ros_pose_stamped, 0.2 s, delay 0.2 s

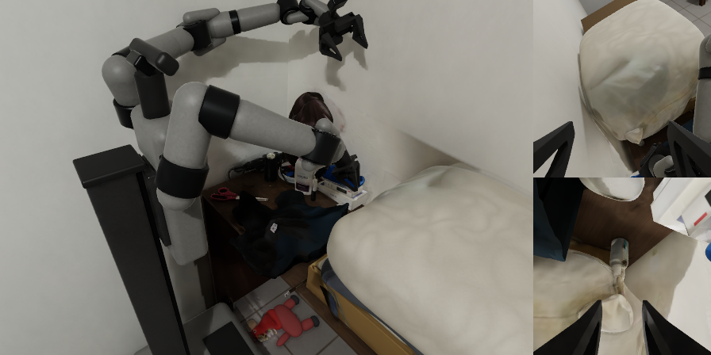R 549 -146 135, 25 -51 -82, 88 48 -4, 31. L 507 -83 565, -9 -87 -48, -90 28 -34, 75. Camera -196 -680 763, 48 67 -56, 82 -58 0
right_pose: {position: {x: 0.5491, y: -0.1455, z: 0.1355}, orientation: {x: 0.481, y: 0.824, z: -0.167, w: 0.248}}
right_gripper: {position: 0.0310}
left_pose: {position: {x: 0.5068, y: -0.0825, z: 0.5646}, orientation: {x: 0.436, y: -0.740, z: 0.411, w: 0.304}}
left_gripper: {position: 0.0746}

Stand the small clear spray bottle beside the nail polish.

right_pose: {position: {x: 0.5676, y: -0.1691, z: 0.1256}, orientation: {x: 0.557, y: 0.767, z: -0.188, w: 0.255}}
right_gripper: {position: 0.0325}
left_pose: {position: {x: 0.5068, y: -0.0826, z: 0.5645}, orientation: {x: 0.435, y: -0.741, z: 0.411, w: 0.304}}
left_gripper: {position: 0.0764}
